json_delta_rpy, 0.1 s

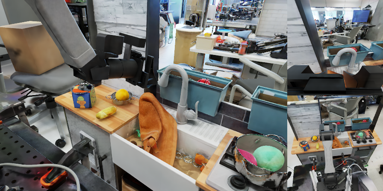R 605 -25 329, 97 -12 -23, -13 -99 -4, 56. Camera 117 -406 599, 68 56 -47, 64 -77 0

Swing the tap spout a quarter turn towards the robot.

{"arm": {"position": {"x": 3.8, "y": -1.5, "z": -0.4}, "rotation": {"roll": 0.0, "pitch": -0.9, "yaw": 0.4}, "grip": 0.76}}
